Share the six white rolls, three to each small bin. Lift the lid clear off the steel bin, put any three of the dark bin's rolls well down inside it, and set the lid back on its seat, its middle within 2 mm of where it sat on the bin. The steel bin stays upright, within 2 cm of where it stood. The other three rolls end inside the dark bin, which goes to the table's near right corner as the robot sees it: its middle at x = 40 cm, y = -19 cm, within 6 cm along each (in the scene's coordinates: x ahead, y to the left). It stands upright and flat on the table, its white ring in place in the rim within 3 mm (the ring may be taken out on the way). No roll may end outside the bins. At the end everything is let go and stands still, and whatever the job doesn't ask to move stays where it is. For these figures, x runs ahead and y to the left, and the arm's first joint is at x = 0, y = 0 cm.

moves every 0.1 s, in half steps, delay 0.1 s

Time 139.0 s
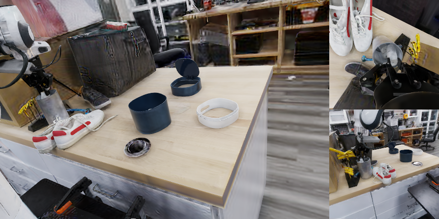C528 R354569469485597516403482518026e409455361

R507552482495500496490
R507552482495498496490
R507552482495498496490
R507552482494498495490
R507552482494498495490
R507552482494498495490
R507552482494498495490
R507552482494498495490
R500500500500500500490
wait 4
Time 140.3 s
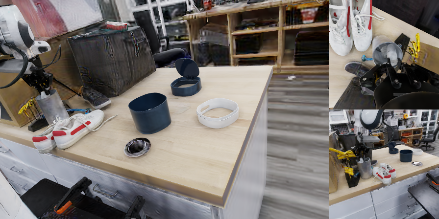C528 R354569469485597517403482518026e409455361

R498490499
R498476499
R498462499
R500450497
R498426496
R497404495
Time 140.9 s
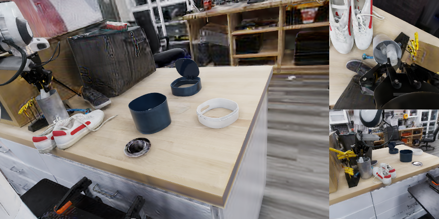C528 R355565469485597518403482518026e409453359

R493392499498496499490
R492386504498492496490
R493416512500484490490
R491448518500480487490
